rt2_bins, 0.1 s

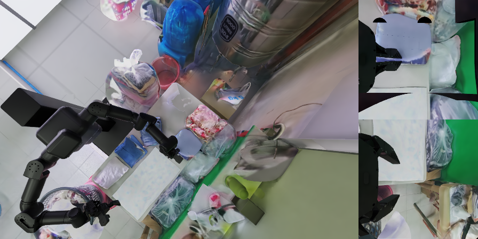R 525 -342 145, 51 -9 -86, -4 -100 8, 107. L 618 317 29, 24 20 -95, 6 -98 -19, 10. Camera 534 429 1438, -6 9 -99, 77 64 1

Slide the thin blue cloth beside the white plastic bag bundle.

0 128 128 128 128 128 128 2 128 128 128 128 128 128 255
